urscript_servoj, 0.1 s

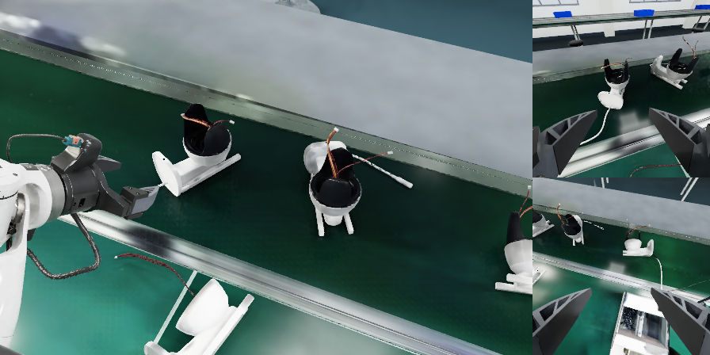R joints -36 19 41 -134 117 50 -21, 364 -307 277, 56 14 -82, 27 -96 2, 89. L joints 92 -83 -117 -117 28 53 -62, 466 318 144, 78 -19 -59, -24 -97 -1, 90. Camera 53 -79 790, 59 25 -77, 39 -92 0
servoj([-0.6351, 0.3294, 0.7113, -2.3354, 2.0438, 0.8800, -0.3671]) # right
rq_move(2) # right
servoj([1.5988, -1.4419, -2.0399, -2.0503, 0.4925, 0.9235, -1.0832]) # left
rq_move(0) # left

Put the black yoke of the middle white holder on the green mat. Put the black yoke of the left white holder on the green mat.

servoj([-0.6471, 0.2894, 0.7131, -2.3441, 2.0617, 0.8527, -0.4268]) # right
rq_move(0) # right
servoj([1.5799, -1.4353, -2.0329, -2.0323, 0.4943, 0.9250, -1.0826]) # left
